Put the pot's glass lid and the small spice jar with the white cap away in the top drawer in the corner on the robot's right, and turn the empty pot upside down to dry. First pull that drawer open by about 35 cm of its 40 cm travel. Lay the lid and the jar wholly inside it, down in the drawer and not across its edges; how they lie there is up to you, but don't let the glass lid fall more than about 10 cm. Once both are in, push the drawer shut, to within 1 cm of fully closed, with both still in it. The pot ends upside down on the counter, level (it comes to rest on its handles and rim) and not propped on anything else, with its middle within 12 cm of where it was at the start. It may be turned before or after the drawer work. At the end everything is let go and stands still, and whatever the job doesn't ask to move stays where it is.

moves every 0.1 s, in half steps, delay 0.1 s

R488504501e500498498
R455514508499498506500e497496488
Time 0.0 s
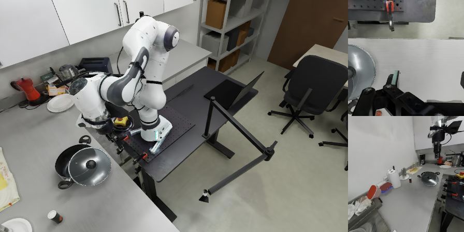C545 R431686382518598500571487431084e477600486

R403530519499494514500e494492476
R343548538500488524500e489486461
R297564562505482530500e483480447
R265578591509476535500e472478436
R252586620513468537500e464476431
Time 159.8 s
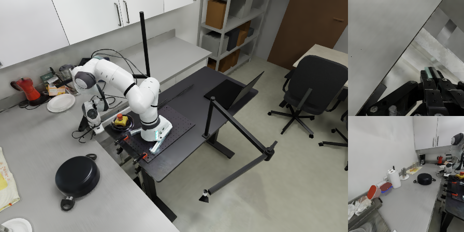C545 R337815509473592530516473595000e382654486

R476508550499552538500
R476514550497552538500
R476518550497550536500
R474520548497548534500
R470520545497542532500
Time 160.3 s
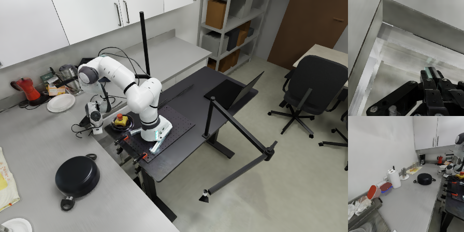C545 R334817516467587538545479587000e385655495

R464520541497536530500
R467516531498526524500
R465514531500522524500
R464512527500520522500
R466512525500518522500
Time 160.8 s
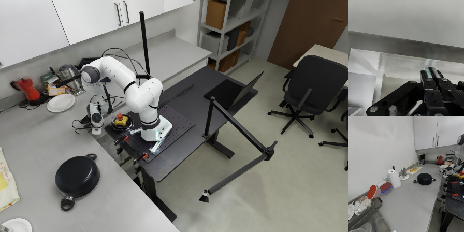C545 R332819522465583544564487576000e387659499

R470510521500514518500
R470510521499512516500
R468510521499510516500
R468510521500510518500
R466510523500510518500
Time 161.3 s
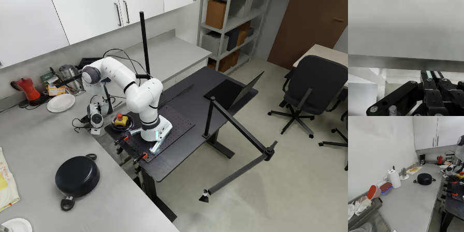C545 R330820524464581546569490572000e387661501

R470508519499510516500
R473508514499508514500
R477506510499506512500
R479504508499506510500
R480504506499506510500
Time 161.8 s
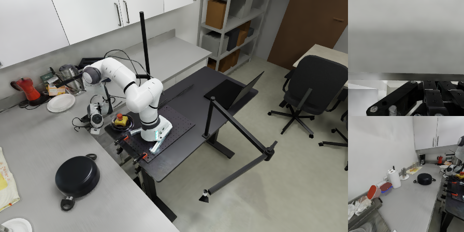C545 R329821526462580547571492570000e387663502

R480504506499504510500
R480504506501504510500
R484502505501502506500
R486500505
R488496505
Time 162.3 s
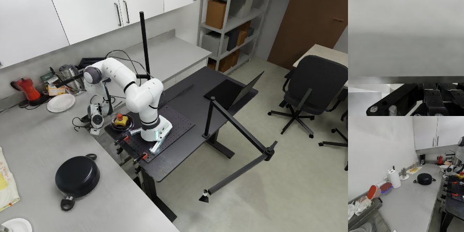C545 R328822526461579547572495569000e388664503

R489494507
R489494507
R489494507
R489494507
R489494507
R489494507
R489494507
R489494507
R501490490500496498540
R512488475497494492540
R527478460495488486540
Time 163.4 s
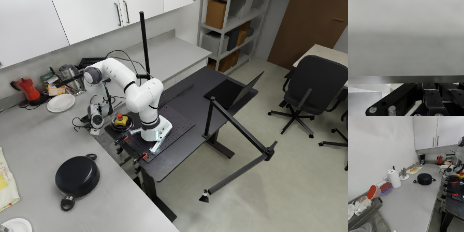C545 R328822526461579547573495569007e388664503

R539470444490484479540
R556454435487476469540
R568438432487474463540
R571412440487472461540
R571394443485472463540
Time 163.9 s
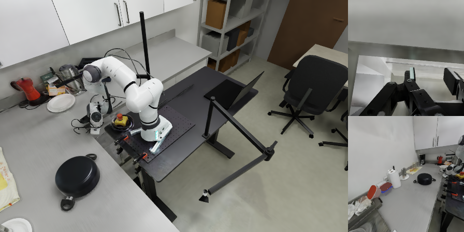C545 R331819519465586538565493576047e388659502

R564370450485476469533
R558356455486480473525
R551342461486484479517e524362412
R545336466486488483508
R537374469491492489500
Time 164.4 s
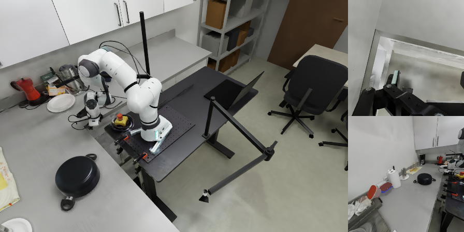C545 R337800514475594525553492584084e390643494

R529416469495494492500
R529456469497498494500
R532480473495498494500
R528486477495498494500
R524484482495498494500
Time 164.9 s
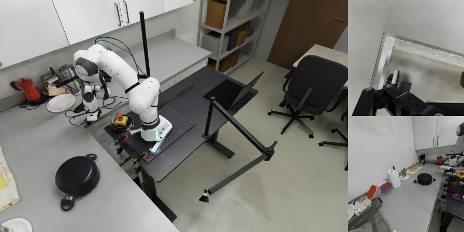C545 R339788512477594523551491586084e391633485

R517482484
R509482489
R501488492
R500494496
hold
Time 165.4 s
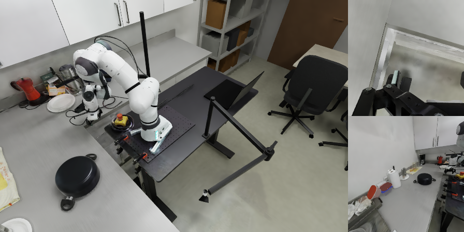C545 R341786510478595521550492586084e392631483

R500504502
R500504502
R498504502
R498504500
R498504500
R498504500
R498504500
R498504500
R498504500
R498504500
R498504500
R498504500
R498504500
R496502500
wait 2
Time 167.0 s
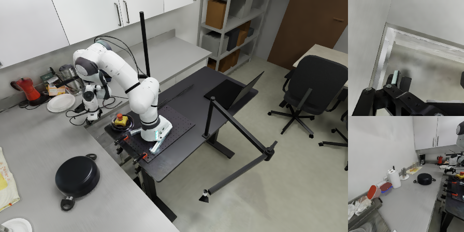C545 R342786510479595522550492586084e392631483

hold
hold
hold
